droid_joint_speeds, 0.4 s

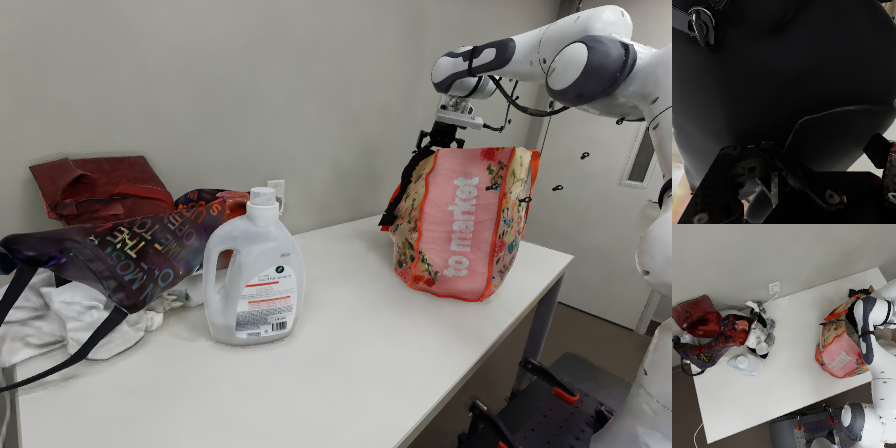R joints -33 37 9 -60 -1 106 14, 692 -340 308, 16 2 -99, 65 75 12, 77. Camera 35 579 440, 74 -60 -32, -61 -79 7

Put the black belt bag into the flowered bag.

[-0.17, -0.08, 0.06, -0.12, 0.30, 0.14, -0.05, 0.55]
